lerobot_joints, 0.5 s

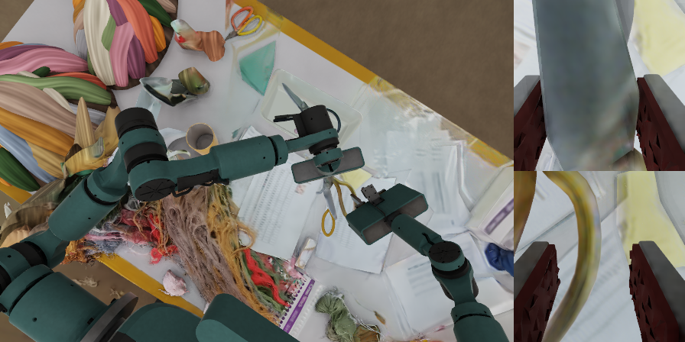R joints 74 97 97 79 38 27 -88, 491 -114 206, 22 37 -90, 90 -44 4, 24. L joints -72 109 57 -48 20 -58 95, 501 -12 183, 13 -17 -98, 72 -67 21, 27. Camera 330 95 972, 9 6 -99, 54 -84 0
{"right_j1.pos": 74.4, "right_j2.pos": 97.3, "right_j3.pos": 97.0, "right_j4.pos": 79.4, "right_j5.pos": 38.1, "right_j6.pos": 27.1, "right_j7.pos": -87.8, "right_grip.pos": 28, "left_j1.pos": -72.4, "left_j2.pos": 108.7, "left_j3.pos": 57.1, "left_j4.pos": -48.3, "left_j5.pos": 20.0, "left_j6.pos": -58.3, "left_j7.pos": 94.8, "left_grip.pos": 31}

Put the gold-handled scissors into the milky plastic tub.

{"right_j1.pos": 76.8, "right_j2.pos": 79.4, "right_j3.pos": 101.0, "right_j4.pos": 92.2, "right_j5.pos": 37.7, "right_j6.pos": 5.6, "right_j7.pos": -80.3, "right_grip.pos": 26, "left_j1.pos": -72.4, "left_j2.pos": 108.7, "left_j3.pos": 57.1, "left_j4.pos": -48.3, "left_j5.pos": 20.0, "left_j6.pos": -58.3, "left_j7.pos": 94.8, "left_grip.pos": 0}
